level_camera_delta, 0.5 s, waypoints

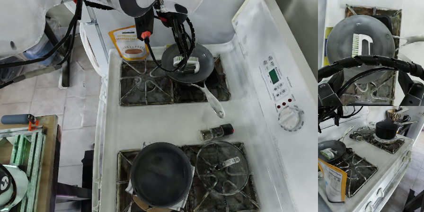R 77 477 465, 30 95 5, 15 0 -99, 88. Camera 687, 0 89 46, 100 0 0

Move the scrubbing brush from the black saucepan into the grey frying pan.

done
